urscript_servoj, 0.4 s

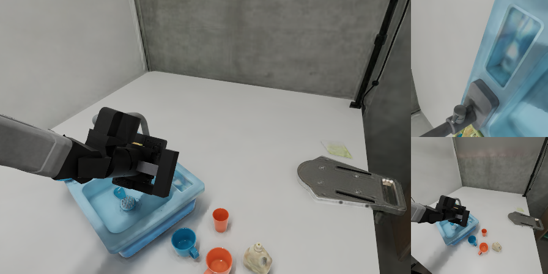R joints -9 127 76 9 -11 85, 557 -11 168, 76 7 -64, -65 0 -76, 72. Camera 192 -371 565, 74 35 -58, 40 -92 -4
servoj([-0.1553, 2.2088, 1.3282, 0.1616, -0.1948, 1.4748])
rq_move(9)

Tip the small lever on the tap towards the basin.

servoj([-0.1678, 2.2294, 1.3215, 0.2346, -0.2538, 1.6659])
rq_move(10)
